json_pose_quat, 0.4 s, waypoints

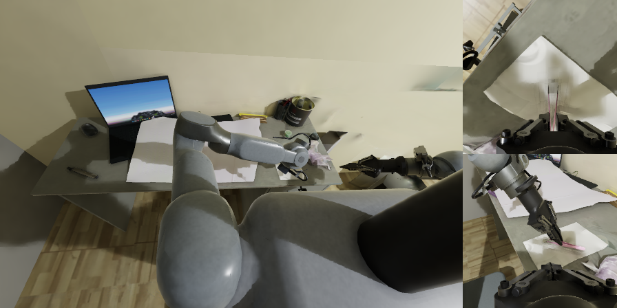R 334 -348 153, 33 75 -57, 91 -41 0, 0. L 444 -200 25, 40 -39 -83, 70 71 1, 11. Camera -13 203 726, 58 -12 -80, -7 -99 10
{"right": {"position": [0.334, -0.348, 0.153], "rotation": [0.252, -0.744, -0.483, -0.386], "gripper": 0.000}, "left": {"position": [0.444, -0.200, 0.025], "rotation": [0.272, 0.364, 0.884, -0.108], "gripper": 0.011}}

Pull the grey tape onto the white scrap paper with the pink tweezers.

{"right": {"rotation": [0.252, -0.744, -0.484, -0.387]}, "left": {"position": [0.444, -0.199, 0.015], "rotation": [0.271, 0.364, 0.885, -0.108], "gripper": 0.023}}
